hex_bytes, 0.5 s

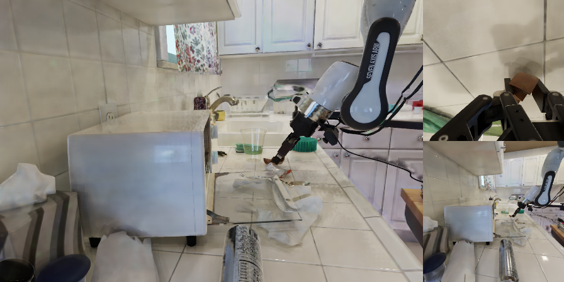R 209 250 825, -50 83 24, -45 -1 -89, 30. Camera 278, -1 22 98, 100 3 0

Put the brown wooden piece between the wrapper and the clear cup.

7EC7FE7C48108047FD66A
